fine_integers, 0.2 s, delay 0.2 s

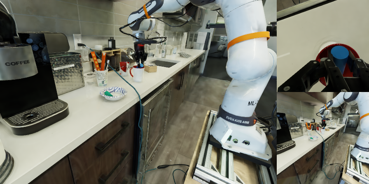R 599 -199 126, -19 6 -98, 30 95 0, 29. Camera 86 637 351, 48 -77 -41, -84 -55 5
59902,-19905,12567,-4495,-29053,-516,2905

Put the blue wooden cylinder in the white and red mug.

60653,-20049,8642,-4585,-29277,-450,0
